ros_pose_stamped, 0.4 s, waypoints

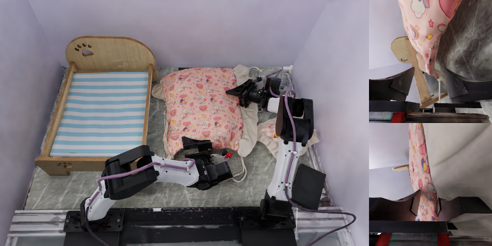R 525 -224 57, 57 74 -35, -21 -28 -94, 39. L 253 -25 80, 91 8 -41, -39 -14 -91, 85. Camera -173 19 969, 52 -3 -86, -2 -100 3
right_pose: {position: {x: 0.5246, y: -0.2237, z: 0.0574}, orientation: {x: -0.778, y: 0.263, z: -0.184, w: 0.540}}
right_gripper: {position: 0.0393}
left_pose: {position: {x: 0.2532, y: -0.0250, z: 0.0800}, orientation: {x: -0.649, y: 0.531, z: -0.388, w: 0.382}}
left_gripper: {position: 0.0853}

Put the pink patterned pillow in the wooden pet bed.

right_pose: {position: {x: 0.5235, y: -0.2225, z: 0.0596}, orientation: {x: -0.776, y: 0.257, z: -0.175, w: 0.548}}
right_gripper: {position: 0.0000}
left_pose: {position: {x: 0.2903, y: -0.0363, z: 0.0749}, orientation: {x: -0.707, y: 0.509, z: -0.360, w: 0.333}}
left_gripper: {position: 0.0864}
